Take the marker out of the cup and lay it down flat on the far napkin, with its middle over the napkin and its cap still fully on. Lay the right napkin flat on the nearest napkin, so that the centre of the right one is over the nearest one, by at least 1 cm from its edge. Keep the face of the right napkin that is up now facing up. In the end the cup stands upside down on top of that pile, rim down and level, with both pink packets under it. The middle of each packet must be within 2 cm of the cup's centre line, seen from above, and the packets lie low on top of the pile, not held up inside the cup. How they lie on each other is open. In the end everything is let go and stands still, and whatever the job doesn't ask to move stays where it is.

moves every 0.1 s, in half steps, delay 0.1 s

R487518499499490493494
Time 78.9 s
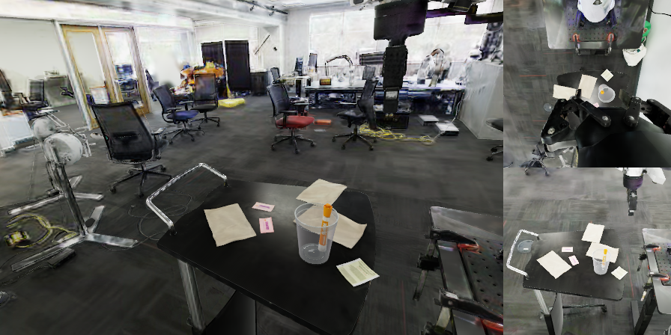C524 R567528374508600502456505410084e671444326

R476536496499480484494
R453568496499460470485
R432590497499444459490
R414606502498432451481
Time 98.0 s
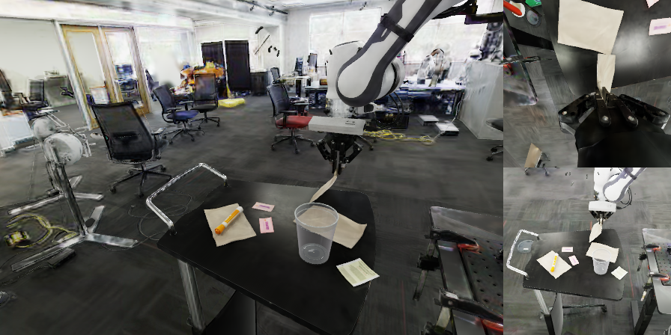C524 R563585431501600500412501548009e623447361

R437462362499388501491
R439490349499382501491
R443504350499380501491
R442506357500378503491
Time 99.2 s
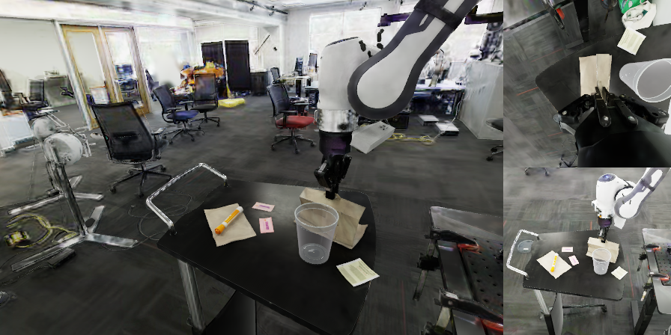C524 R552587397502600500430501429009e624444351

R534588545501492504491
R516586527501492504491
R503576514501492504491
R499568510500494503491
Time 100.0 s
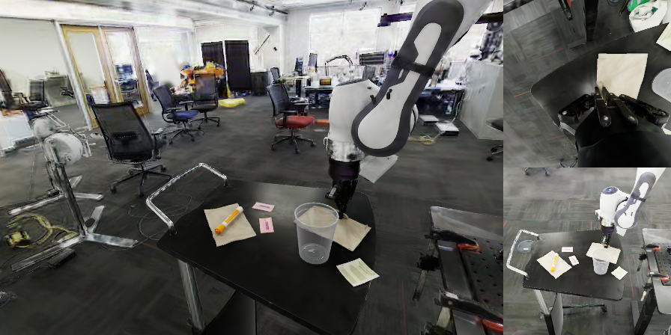C524 R559606403502600499431501428009e614450362

R493500516501494504526
R494500514501494504516
R496500513501496504507
R497502508
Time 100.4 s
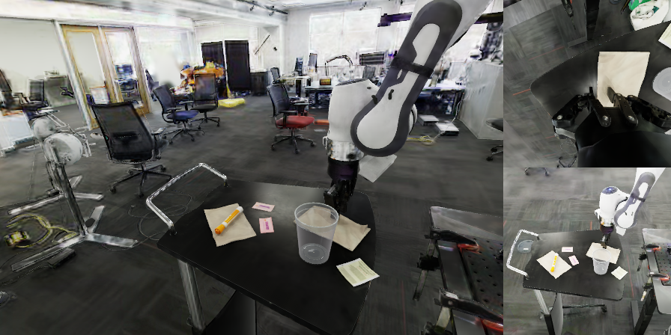C524 R558606404501600500432501427035e614450362

R497502503
R496502499
R496500496
R496500496
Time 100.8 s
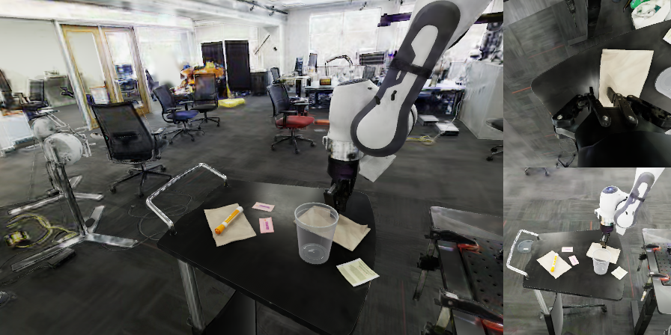C524 R558607405500600500433500426035e614451363

hold
hold
hold
hold
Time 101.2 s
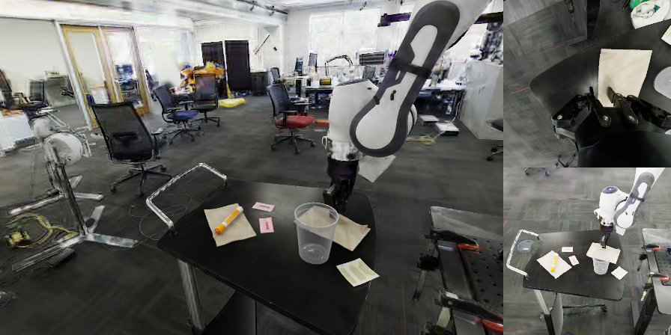C524 R558607405500600500433500426035e614451363

R499476501
R496452501
R453444513500492500505
R415442523499484499505
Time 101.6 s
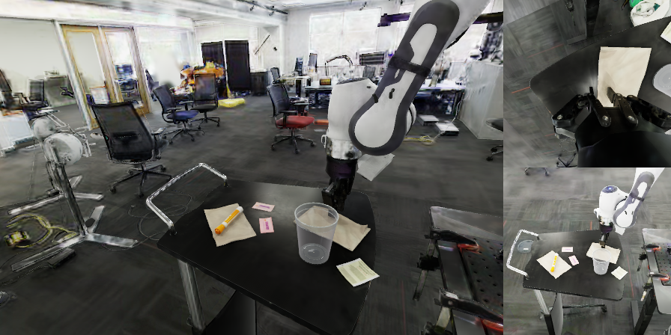C524 R556605406499600501433500426035e614451362

R377458533499476496508
R354478541499472496500
R343502547499470496508
R337522550499470493500
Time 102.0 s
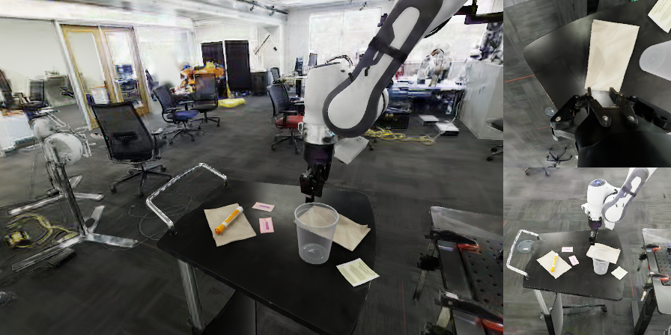C524 R539597410497600501441499419044e611452363

R342532551499470493508
R345532554500472492500
R374528547501476493505
R403522541503480492500
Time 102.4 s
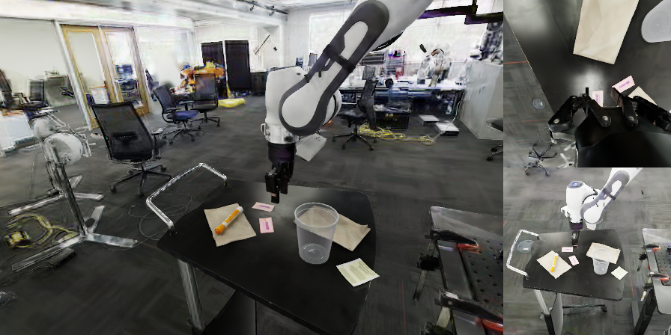C524 R516599416496600499452497412053e600462369

R443516528503486492500
R472510520503492492500
R492506511504494493500
R501502507506496492500
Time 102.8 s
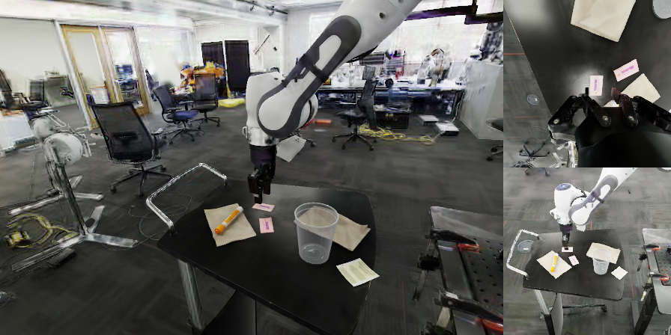C524 R506601420496600498457497410054e594469373

R504500504506496492500
R506500503506496492500
R504500501504498493500
R504502504
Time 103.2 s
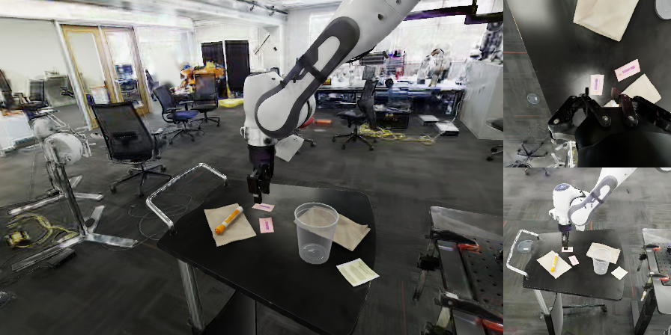C524 R506601420498600499460498408054e594470373

R504502504
R503502503
hold
hold
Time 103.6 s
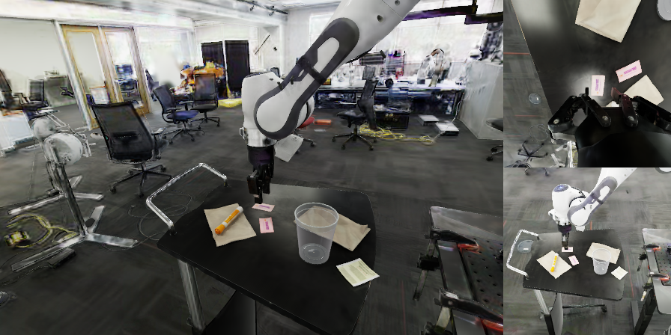C524 R506601420500600500460500408054e593470372

hold
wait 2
R499516501499502501500
R497532503
R497540503
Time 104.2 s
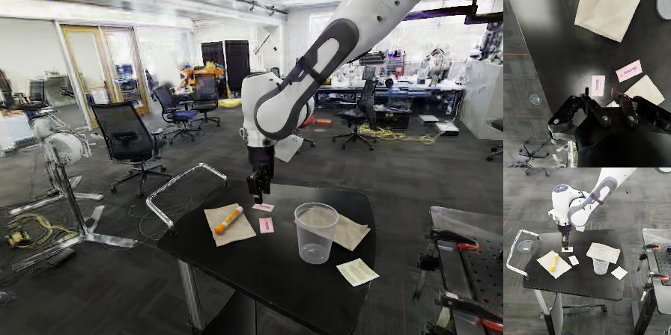C524 R507602420501600500459500409054e593471372

R494544503
R492536503
R490528504
R490520504
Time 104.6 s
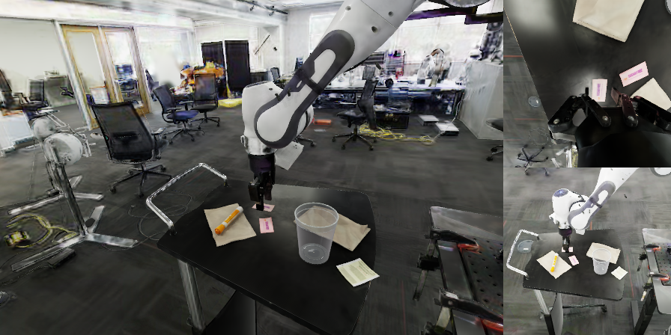C524 R507607420502600499458500409054e591473374

R490516504
R490514504
R490516504
R490514504
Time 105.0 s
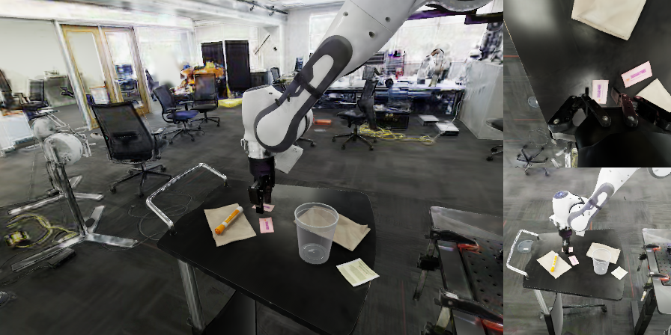C524 R507609420502600499458500409054e590475374

R492516503
R492516503501502504490
R493518504501502504490
R493518501501502504472
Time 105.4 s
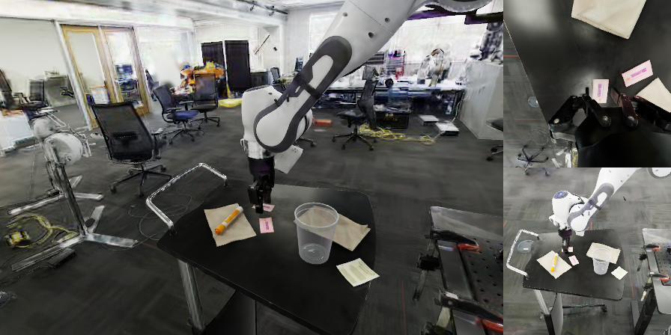C524 R507609420501600499458500409048e590475374

R497520500500500503481
R497518500500500503460
R501518501501500501467
R501516501501500501467
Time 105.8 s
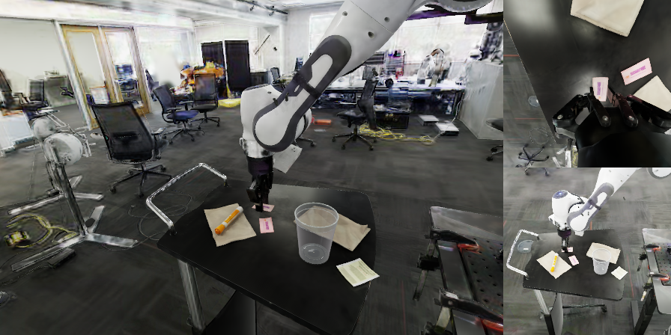C524 R506609420501600499458500409034e590475374

R501514501501500501467
R503494500
R504474499
R504458499
R504444499
R506446497
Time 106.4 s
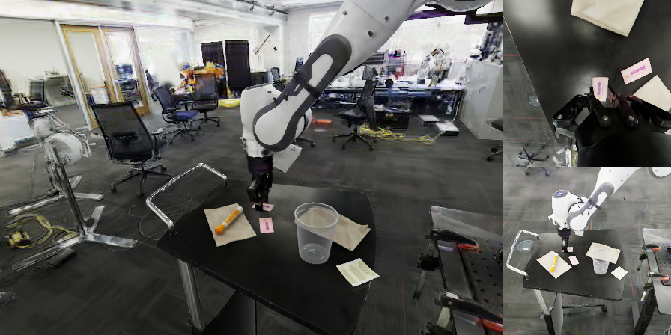C524 R505608421501600500458500409034e590474374

R510456493
R511468491
R513478490
R514482489
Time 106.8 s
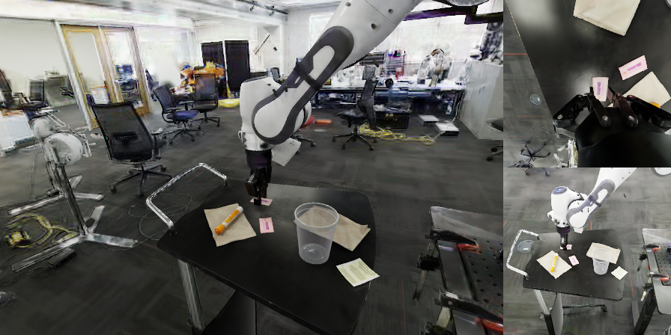C524 R505604422500600501458500409034e591473373

R514482489
R513482490
R511484491
R508490494
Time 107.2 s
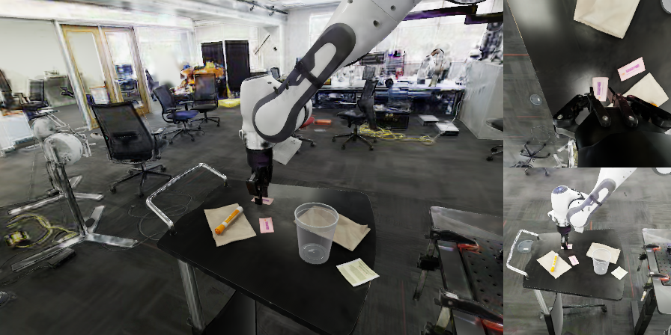C524 R506602421500600500458501409034e592472373

R504496496
hold
R497504500
R496504501
